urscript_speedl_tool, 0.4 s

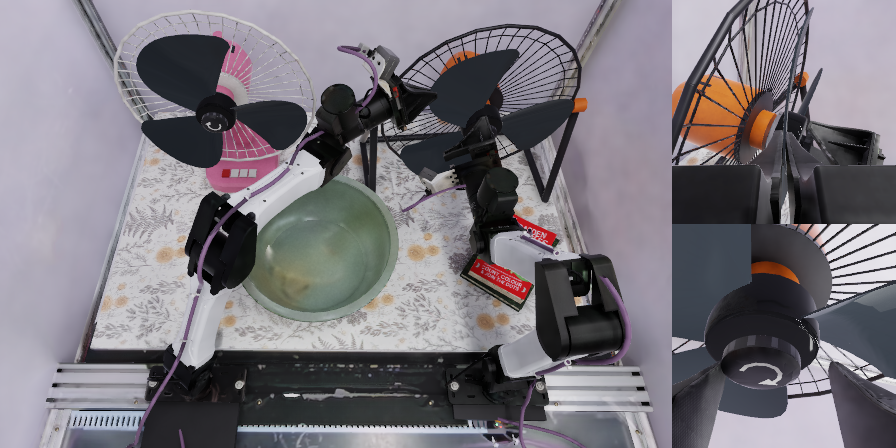R 302 702 625, -8 0 100, -42 -91 -3, 77. L 172 593 631, 87 -26 42, 39 -16 -90, 3. Camera 966, -1 86 51, 100 1 0

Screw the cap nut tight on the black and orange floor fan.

speedl(in_tool([0.000, 0.000, -0.002, -0.01, 0.00, 0.00]), a=5) # right
rq_move(26) # right
speedl(in_tool([-0.001, 0.001, -0.001, 0.00, 0.00, 0.00]), a=5) # left
rq_move(255) # left
